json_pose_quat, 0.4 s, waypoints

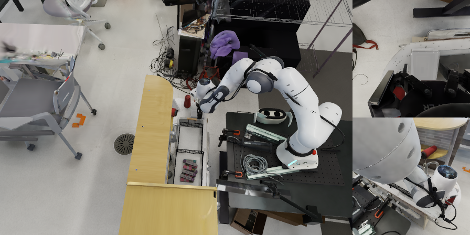R 519 -309 27, 0 6 -100, 0 100 6, 80. Camera 572 594 1469, 6 -51 -86, -99 -12 0
{"arm": {"position": [0.519, -0.309, 0.027], "rotation": [0.002, 0.000, -1.000, -0.028], "gripper": 0.080}}

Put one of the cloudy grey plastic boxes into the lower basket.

{"arm": {"position": [0.520, -0.309, 0.024], "rotation": [0.002, -0.002, -1.000, -0.028]}}
